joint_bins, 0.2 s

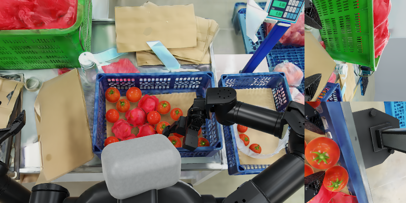R joints -88 -58 113 -113 4 -24 57, 278 -127 279, -26 32 -91, 30 92 24, 79. L joints 0 10 60 -137 -10 57 -88, 377 455 509, 90 -34 -26, -35 -94 1, 92. Camera 12 -26 1397, 38 -1 -92, -2 -100 1

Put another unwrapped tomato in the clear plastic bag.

129 129 128 127 130 130 127 201 128 128 128 128 128 128 128 255
